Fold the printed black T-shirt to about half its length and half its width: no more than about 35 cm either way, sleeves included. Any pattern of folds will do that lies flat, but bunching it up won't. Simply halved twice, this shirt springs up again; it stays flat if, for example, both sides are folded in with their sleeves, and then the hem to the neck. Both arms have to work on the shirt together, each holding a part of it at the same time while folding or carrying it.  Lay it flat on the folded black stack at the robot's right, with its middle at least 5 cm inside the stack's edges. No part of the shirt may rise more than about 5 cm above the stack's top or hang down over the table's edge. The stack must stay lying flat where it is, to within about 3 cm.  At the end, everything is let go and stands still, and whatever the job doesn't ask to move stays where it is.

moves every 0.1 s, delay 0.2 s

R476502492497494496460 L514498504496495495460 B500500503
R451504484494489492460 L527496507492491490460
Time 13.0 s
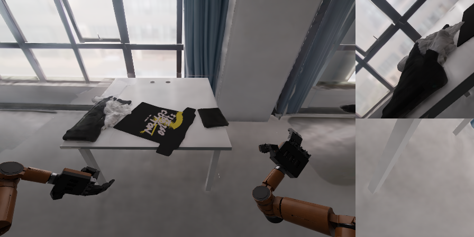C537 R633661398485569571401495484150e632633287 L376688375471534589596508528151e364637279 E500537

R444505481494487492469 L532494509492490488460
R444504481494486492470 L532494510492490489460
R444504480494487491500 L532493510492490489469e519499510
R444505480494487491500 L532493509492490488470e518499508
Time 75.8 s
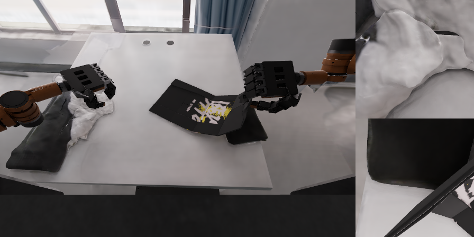C558 R574627349480597516585526454002e678563313 L407650371493599492518509598046e310598288 E500558

R540480481501503501500
R541482480501503501500
R541483480501503502500
R542487479
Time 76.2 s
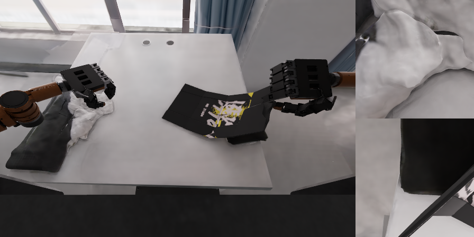C558 R591619341478596519582529451002e690556298 L407650371493599492518509598046e310598288 E500558

R543491478
R543494477
R543496477
R543499477e501478486
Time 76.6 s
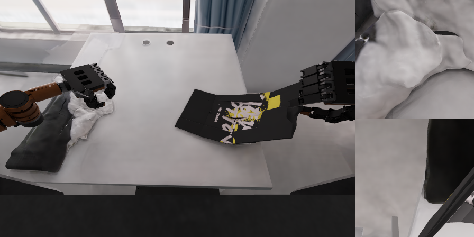C558 R609614331477595519581530450002e694548285 L407650371493599492518509598046e310598288 E500558

R543501477e499479492
R539510477
R534514481
R531519482
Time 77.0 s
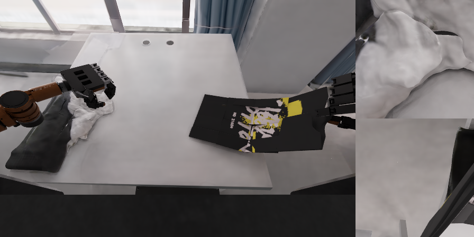C558 R627614321477595520581530450002e695542281 L407650371493599492518509598046e310598288 E500558

R531522483
R530522483
R529522483
R517513490
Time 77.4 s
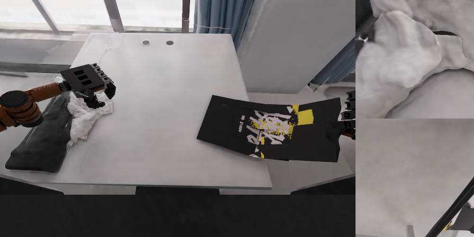C558 R640622314477595520581530450002e695544283 L407650371493599492518509598046e310598288 E500558

R504504497
hold
hold
hold
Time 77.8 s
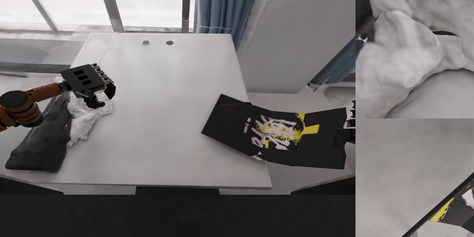C558 R645626311477595519581530450002e695547286 L407650371493599492518509598046e310598288 E500558

hold
hold
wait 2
R486492510
R471485520
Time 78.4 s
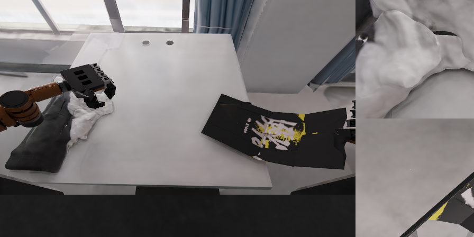C558 R645626311477595519581530450002e695546285 L407650371493599492518509598046e310598288 E500558

R467482524
R466482524
R463484524
R461485525
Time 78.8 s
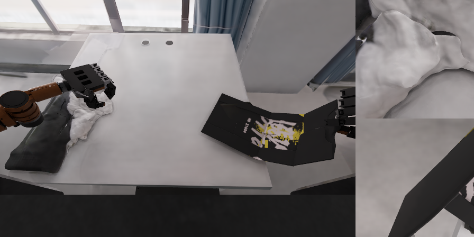C558 R631619320477596518581529449002e695544283 L407650371493599492518509598046e310598288 E500558

R458487525
R456489525
R456494524
R455498524501498500500
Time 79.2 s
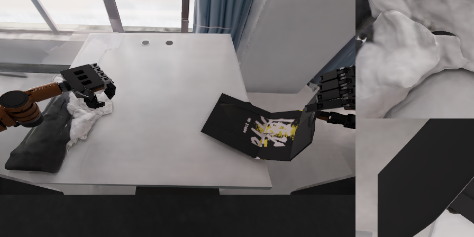C558 R613614331478596519581529449002e694547286 L407650371493599492518509598046e310598288 E500558

R456505524500497500500
R456510525500497501500
R456514524501497501500
R456515523501497500500
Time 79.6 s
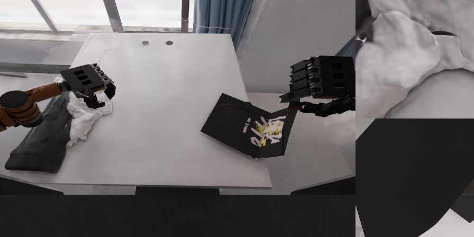C558 R595616342477596518583529452002e690556296 L407650371493599492518509598046e310598288 E500558

R458520520499496498500
R460525518499495497500
R460528516499494497500
R461530514498494497500
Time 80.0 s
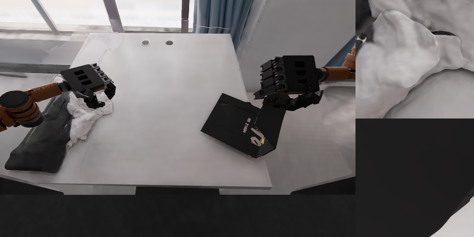C558 R577625351479596517586527456002e679566312 L407650371493599492518509598046e310598288 E500558

R462532513498495496500
R463533512498495496500
R467534507499494495500
R471536503499493494500
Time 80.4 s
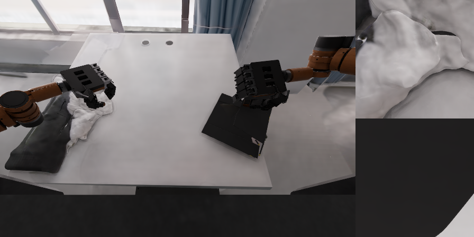C558 R561639357483598512590520462002e661572326 L407650371493599492518509598046e310598288 E500558

R473536502498493494500
R473536502498494494500
R477534499498494494500e441514509
R480531497498494494500e439515504
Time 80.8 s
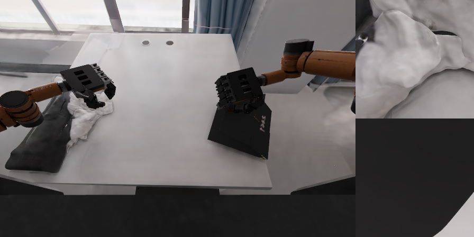C558 R550654359491599508595511471002e639580333 L407650371493599492518509598046e310598288 E500558

R486529497499494493500
R489527494499494493500
R493515496500496496500
R497505498
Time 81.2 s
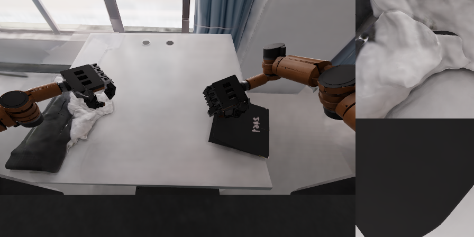C558 R544666357500600505598501479002e617587333 L407650371493599492518509598046e310598288 E500558

hold
Re504497503
Re504496503
hold
